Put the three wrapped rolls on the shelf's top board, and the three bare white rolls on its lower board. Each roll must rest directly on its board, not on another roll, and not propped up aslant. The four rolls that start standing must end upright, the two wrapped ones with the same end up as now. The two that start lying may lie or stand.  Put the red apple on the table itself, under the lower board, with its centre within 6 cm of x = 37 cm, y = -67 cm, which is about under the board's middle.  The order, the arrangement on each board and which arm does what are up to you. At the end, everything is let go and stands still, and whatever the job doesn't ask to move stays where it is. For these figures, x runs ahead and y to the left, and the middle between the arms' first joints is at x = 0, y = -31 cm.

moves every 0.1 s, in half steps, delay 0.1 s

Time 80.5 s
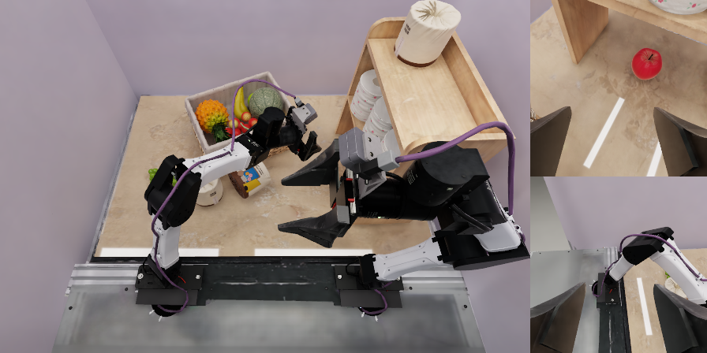C561 R503600295400502508508500600071 L536685389587528540544492411083

L373432502500478518500
L377450502498476517500
L380460501496476516500
L380464501494472515500
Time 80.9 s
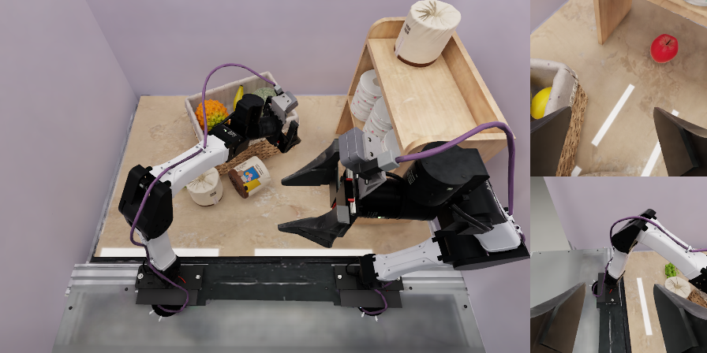C561 R503600295400502508508500600071 L518677390580537548553494416083

L379460503494470512500
L368462501492464511500
L360462500490460511500
L343466499486452509500
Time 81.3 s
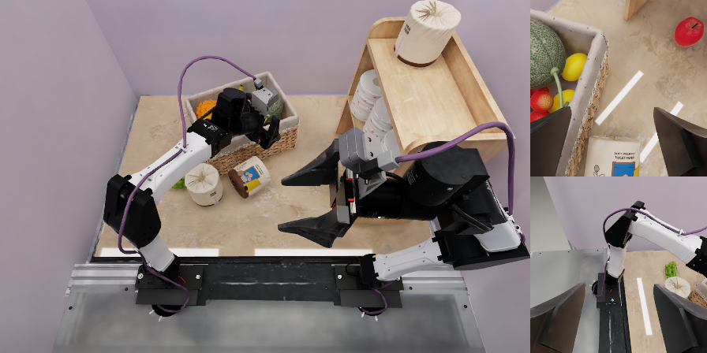C561 R503600295400502508508500600071 L502675391569547556565494425083

L328472496482444509500
L321480493478436507500
L318488486478432507500
L320492481479428505500
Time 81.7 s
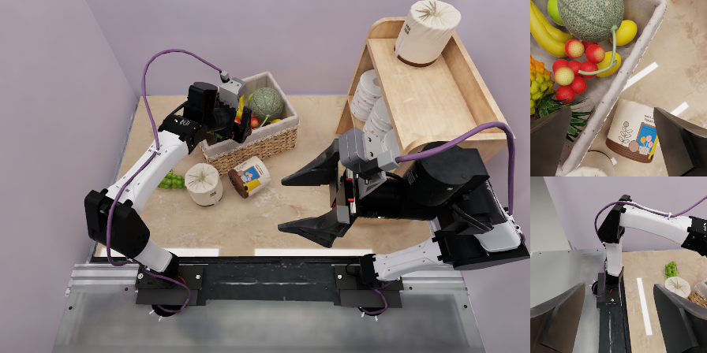C561 R503600295400502508508500600071 L477673393549556566583492445083

L322494478480424503500
L322498473480420503500
L322502470483418502500
L324502465485416503500
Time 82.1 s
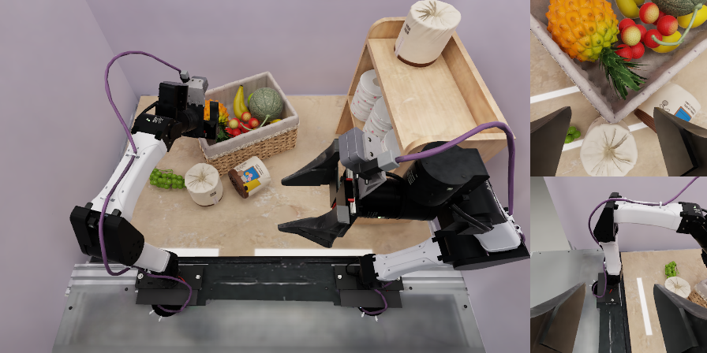C561 R503600295400502508508500600071 L451674391521567571597492479083

L328498462489416503500
L332496458493416505500
L333494456496414507500
L335494453499414506500
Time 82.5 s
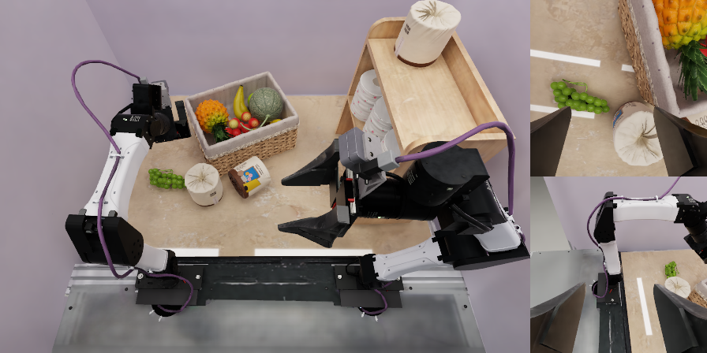C561 R503600295400502508508500600071 L422677387488574566597495524083

L337492449503414508500
L347490447504418509500
L360492448505422512500
L406490460506444510500
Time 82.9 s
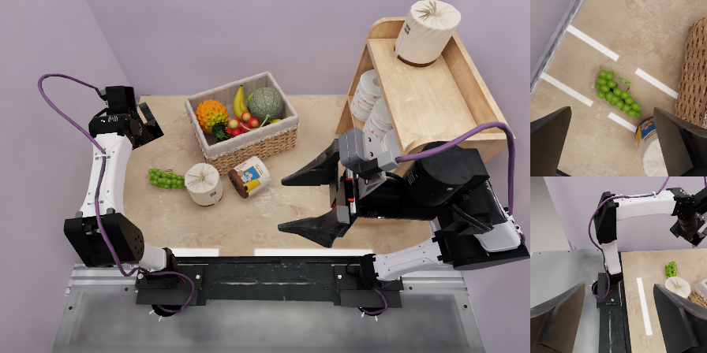C561 R503600295400502508508500600071 L402678382464575555583499555083

L446490474505464507500
L475492487506480505500
L485492490504488505500
L486492493504490505500
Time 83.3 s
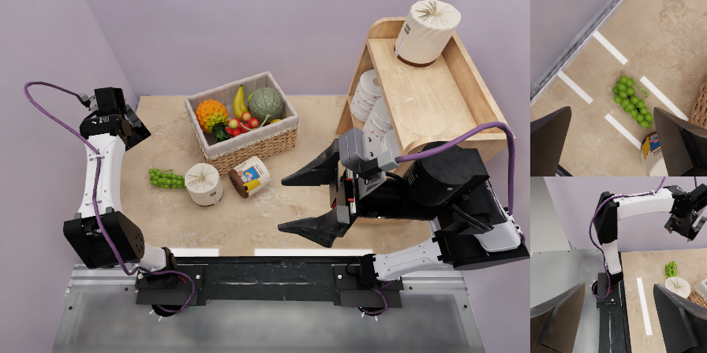C561 R503600295400502508508500600071 L394678379454574549573501568083

L488492494504492505500
L489492494505492503500
L491492495505494503500
L495488497506496501500
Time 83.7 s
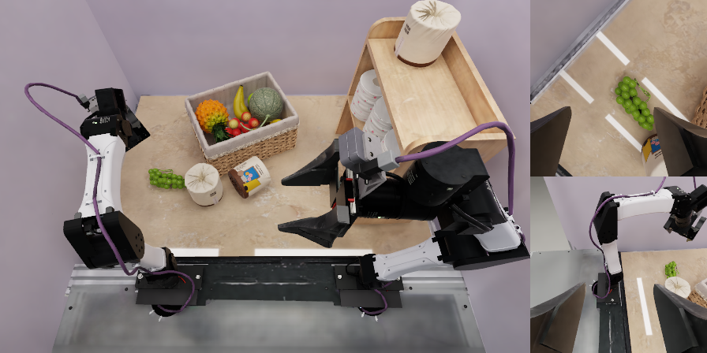C561 R503600295400502508508500600071 L393679378452574547571502570083

L496488500506498501500
L499488502
L498492504
L500496504
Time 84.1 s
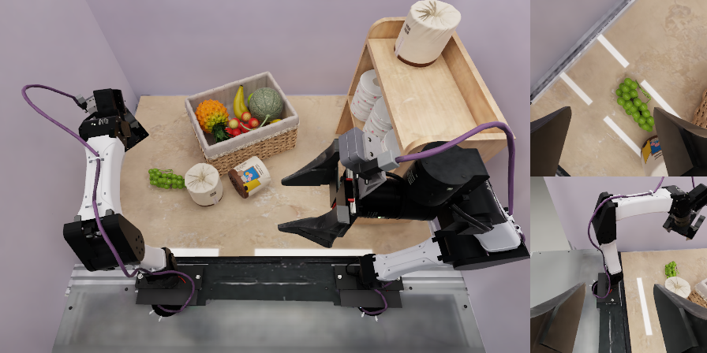C561 R503600295400502508508500600071 L392677378451572548570501571083

hold
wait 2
R474530520500508487500
R447560540500516475500
R424592560499524463500
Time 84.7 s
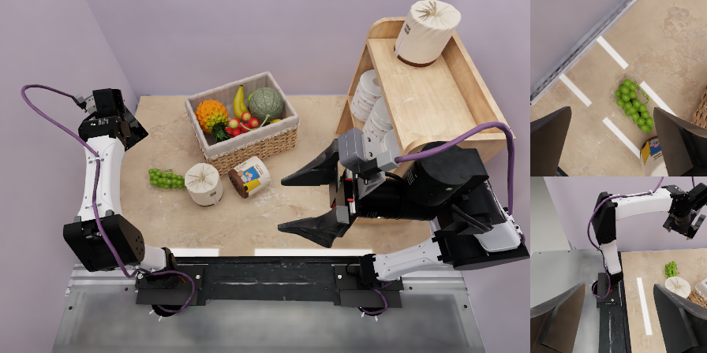C561 R502600295400503509509500600071 L392677378450572549570500571083

R410614573499530454500
R412624578497530453500
R420624580497530453500
R436614584496528460500
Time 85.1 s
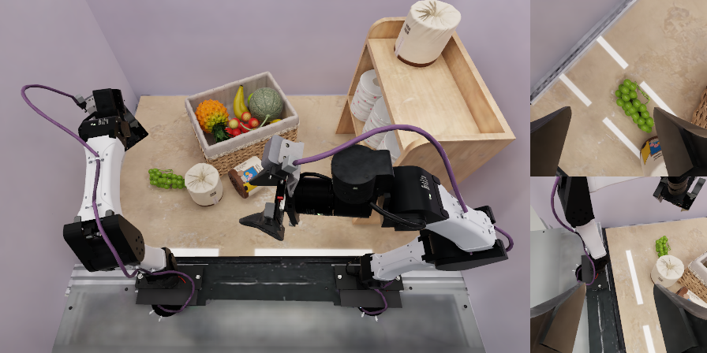C561 R486617304405525520520498598071 L392677378450572549570500571083

R439610583494528463500
R437612582493526465500
R437612582492526467500
R440608581492524471500
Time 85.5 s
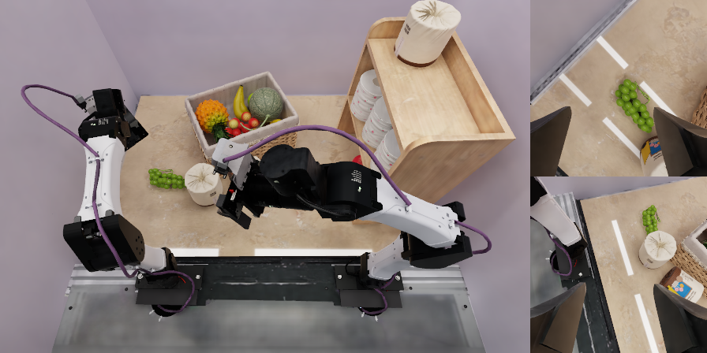C561 R474636316415544530530494595071 L392677378450572549570500571083

R441604582492524476500
R443596583491524482500
R441590584491524486500
R436586584493524492500
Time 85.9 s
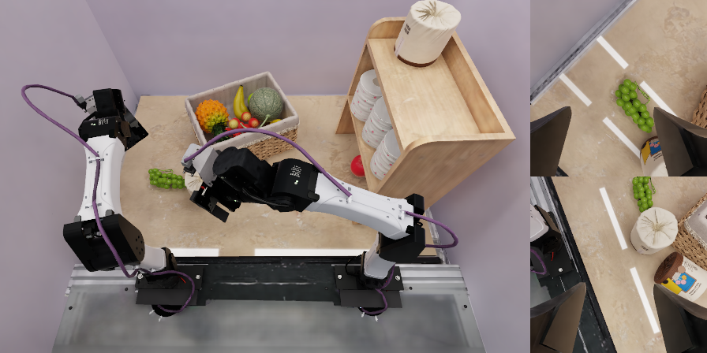C561 R465657327428560534538493592071 L392677378451572548570500571083

R435586586493524496500
R435588586494522499500
R434586588493522501500
R434584588494522503500
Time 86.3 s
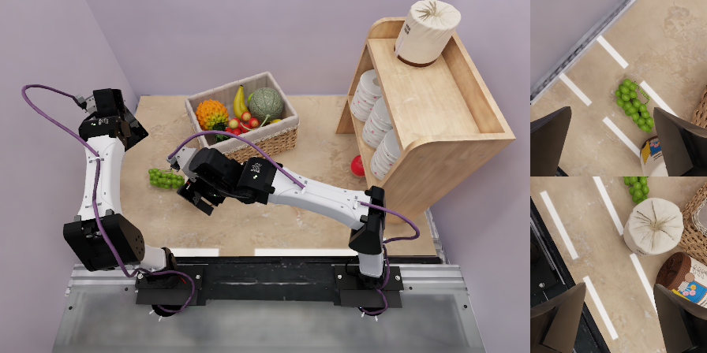C561 R455675338437568537545494589071 L392677378451572548570500571083

R433582585495520506500
R443572574495518509500
R449560568496516512500
R456540558498514512500
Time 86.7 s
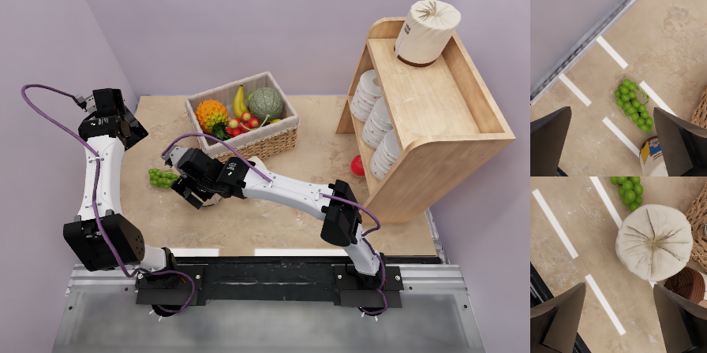C561 R447693348443572539552495585071 L392677378451572549570500571083

R459526553499512515500
R469506538500508513500
R480494526499506511500
R487484516500504509500
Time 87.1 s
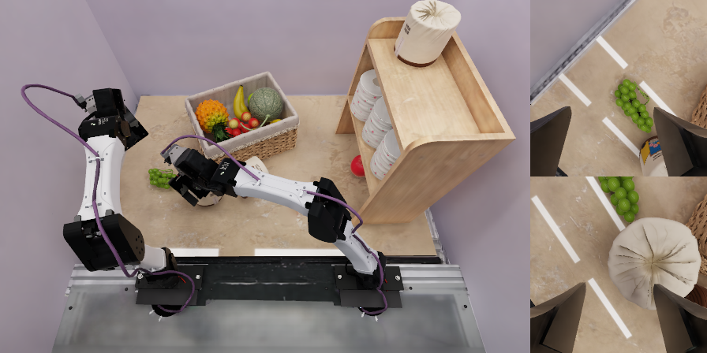C561 R442700354443571541556497583071 L392677378451572549570500571083

R491480513500504509500
R494486512500504509500
R494488511499504506500
R496488512499502506500
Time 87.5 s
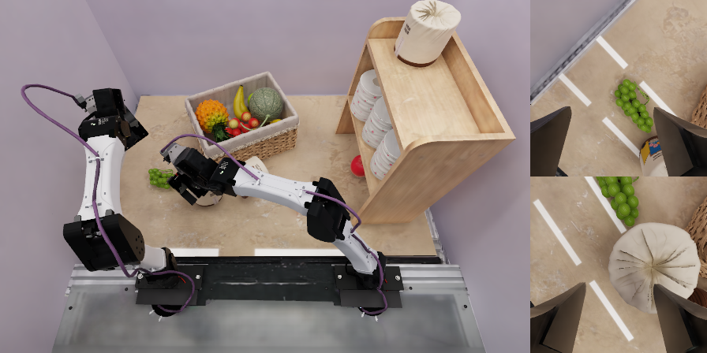C561 R441700355442570541557498582071 L392677378451572549570500571083

R498490508
R500496504
hold
hold
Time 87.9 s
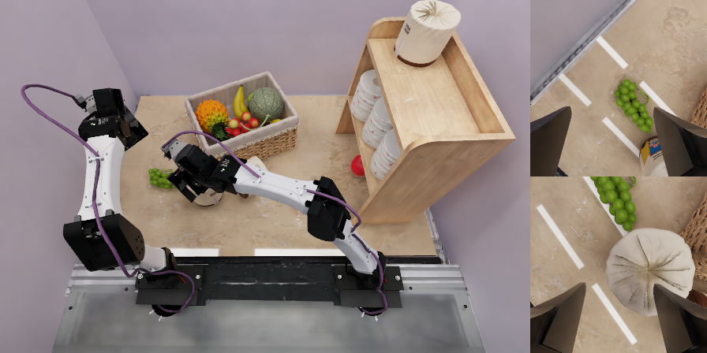C561 R441698356441569542558500582071 L392677378451572549570500571083

hold
R492520507
R485542517
R480558521
R478572525
R483562520
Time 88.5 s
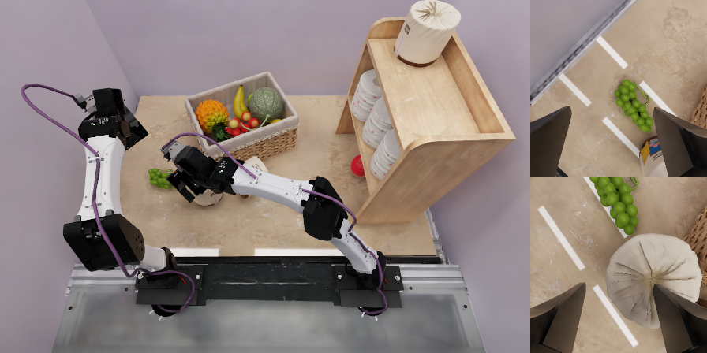C561 R439703358440569542558501582071 L392677378451572549570500571083

R483548516
R488524510
R493510505
R498506504
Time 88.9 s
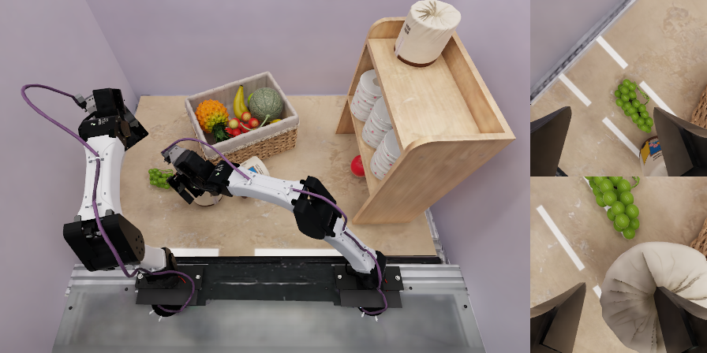C561 R436710360441569542558501581071 L392677378451572549570500571083

R501506503
R501506503
R501506503
R501508503
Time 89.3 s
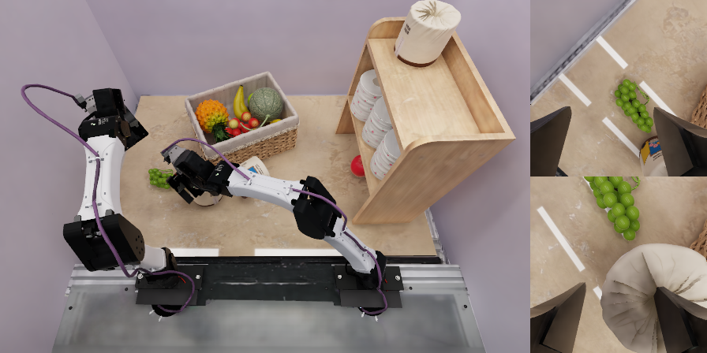C561 R436710360440569542558501581071 L392677378451572549570500571083

R502506501
hold
hold
hold
